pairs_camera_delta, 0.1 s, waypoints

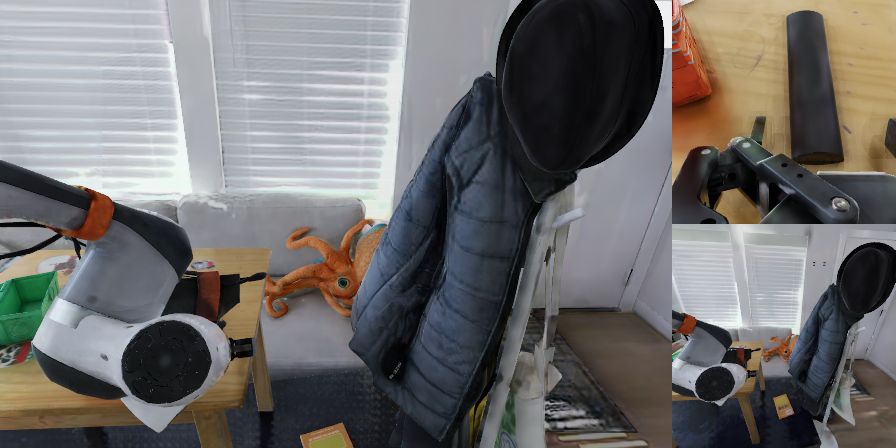R -212 215 660, -19 28 94, 97 -6 22, 87. Camera 482, 2 -92 -40

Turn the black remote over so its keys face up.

position x=-5 y=+2 z=-1 rotation rx=+0.1 ry=-1.4 rz=-0.9 grip=+1
